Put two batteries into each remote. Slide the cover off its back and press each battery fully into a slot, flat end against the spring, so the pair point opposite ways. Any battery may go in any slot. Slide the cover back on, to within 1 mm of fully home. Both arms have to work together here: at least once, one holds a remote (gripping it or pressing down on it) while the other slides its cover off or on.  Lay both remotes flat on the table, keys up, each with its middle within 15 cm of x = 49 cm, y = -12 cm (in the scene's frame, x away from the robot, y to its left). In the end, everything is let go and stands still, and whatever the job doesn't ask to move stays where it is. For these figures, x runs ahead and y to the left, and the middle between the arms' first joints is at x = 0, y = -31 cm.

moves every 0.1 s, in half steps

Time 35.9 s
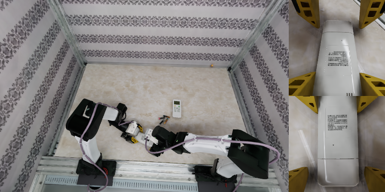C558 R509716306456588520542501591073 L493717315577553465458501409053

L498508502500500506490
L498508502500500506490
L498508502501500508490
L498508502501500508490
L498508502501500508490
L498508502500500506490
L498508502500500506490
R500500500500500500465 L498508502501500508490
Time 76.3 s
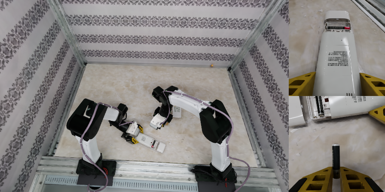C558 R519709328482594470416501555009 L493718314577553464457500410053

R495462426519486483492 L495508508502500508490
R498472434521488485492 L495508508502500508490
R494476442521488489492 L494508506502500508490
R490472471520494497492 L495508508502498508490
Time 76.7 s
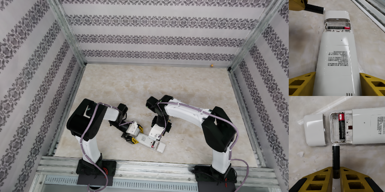C558 R519709315495596473412508546009 L493718314577553464457500410053

R487478487520498503492 L495508508502498508490
R487482491520500505492 L495508508502498508490
R487486487518498505492 L494508506502500508490
R481482487518496507492 L495508508502500508490
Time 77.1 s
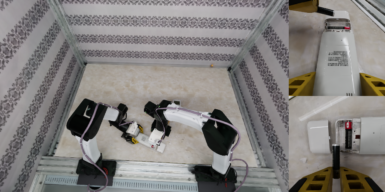C558 R520711312498597476411509544008 L493718314577553464457500410053

R480480495517498509492 L495508508502500508490
R482480499517500509492 L495508508502498508490
R482480499515502511492 L495508508502498508490
R482480497515502511492 L494508506501498508490
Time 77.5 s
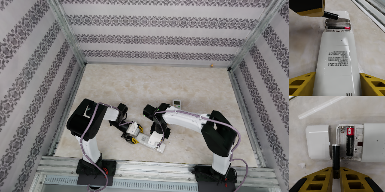C558 R519712310499597478410509543008 L493718314577553464457500410053

R482478499513502511492 L495508508502500508490
R480474501513502511492 L495508508502500508490
R480472503513502509492 L495508508502498508490
R482472503513502509492 L495508508502498508490
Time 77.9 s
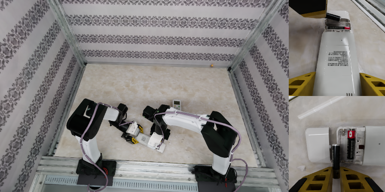C558 R519713309499598478410509543009 L493718314577553464457500410053

R482472505513502511492 L495508508501498508490
R482472505511502511492 L495508508502500508490
R482472505511502511492 L495508508502500508490
R482472505511502511492 L495508508502498508490
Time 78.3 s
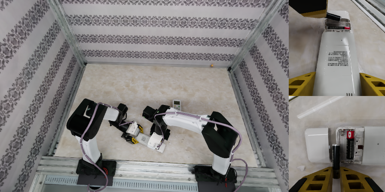C558 R518713309498598480410507544009 L493718314577553464457500410053

R484474505509500509492 L495508508502498508490
R490482503506500506492 L494508506501498508490
R498494502 L494508506502500508490
L495508508502500508490
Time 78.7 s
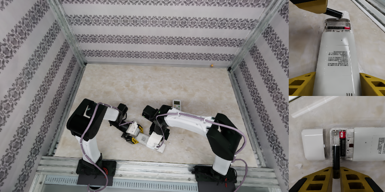C558 R517710310494598484410502544009 L493718314577553464457500410053

L494508506502500508490
L495508508502498508490
L495508508502498508490
R500504498 L495508508501498508490
R498508496 L494508506502500508490
R498514492500500498492 L494508506502500508490
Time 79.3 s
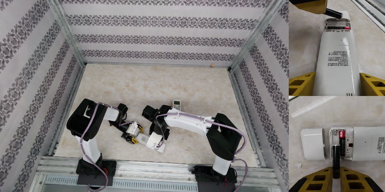C558 R516710310494599484410502544009 L493718314577553464457500410053

R497520490 L495508508502498508490
R497522490 L495508508502498508490
R498524492 L495508508502498508490
R498526492 L495508508502500508490
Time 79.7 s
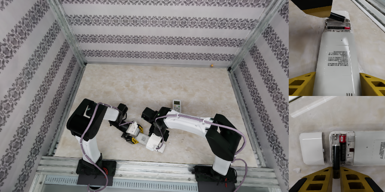C558 R516712309494599484410502544009 L493718314577553464457500410053

R500522494 L495508508502500508490
R500520494 L495508508502500508490
R500518496 L495508508502498508490
R500516494 L495508508502498508490
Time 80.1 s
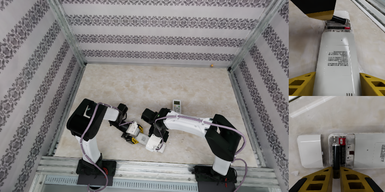C558 R515713308494599485410501544009 L493718314577553464457500410053

R502516496 L495508508501498508490
R502516496498500494492 L495508508502500508490
R504516496498500494492 L495508508502500508490
R504516496498500494492 L495508508502498508490
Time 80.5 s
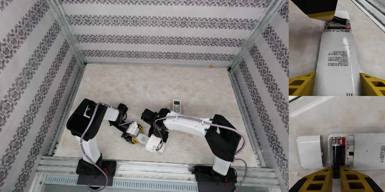C558 R515713308494599485410501544009 L493718314577553464457500410053

R504516496 L495508508502498508490
R504514498 L495508508502498508490
R504510498 L495508508502500508490
R502504500 L495508508502500508490
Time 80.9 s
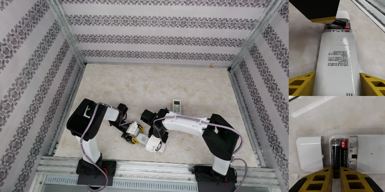C558 R516715308496599484410503544009 L493718314577553464457500410053

L495508508502498508490
L495508508502498508490
L494508506502498508490
L494508506502500508490
R500500500500500500514 L495508508502500508490
R500500500500500500514 L495508508502500508490
R500500500500500500511 L495508508502498508490
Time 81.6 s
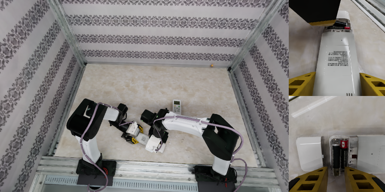C558 R516715308496599484410503544021 L493718314577553464457500410053

L495508508502498508490
L495508508502498508490
L495508508502500508490
R500496500 L495508508502500508490
R500492500 L495508508502500508490
R500488502494500502500 L495508508502498508490
R502482504488500507500 L495508508502498508490
R502480508477500511500 L495508508502498508490
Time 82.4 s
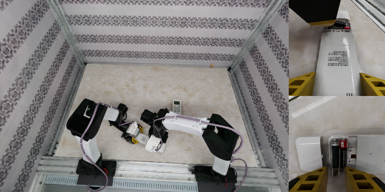C558 R515715308495599484410503544021 L493718314577553464457500410053

R505480510467498516500 L495508508502500508490
R504484506471498514500 L495508508502500508490
R506486496473496512500 L495508508502500508490
R503484486475494512500 L495508508502498508490
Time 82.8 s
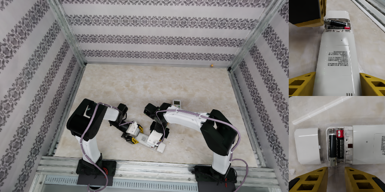C558 R516714311490596474410502545021 L493718314577553464457500410053

R501482488481494509500 L495508508501498508490
R501484492484496507500 L495508508502498508490
R501484492488498505500 L495508508502500508490
R501486492488500505500 L495508508502500508490
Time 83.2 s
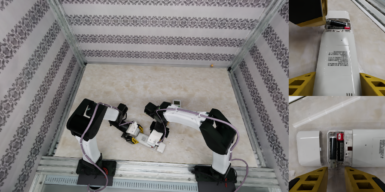C558 R516713310488595470410502543021 L493718314577553464457500410053

R503486492490500503500 L495508508502498508490
R504490494492500502500 L495508508502498508490
R502492496 L495508508502498508490
R502496498 L494508506502500508490
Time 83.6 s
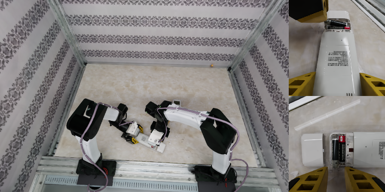C558 R516712309487593466410503543021 L493718314577553464457500410053

L495508508502500508490
L495508508502500508490
L495508508502498508490
L495508508502498508490
L495508508501498508490
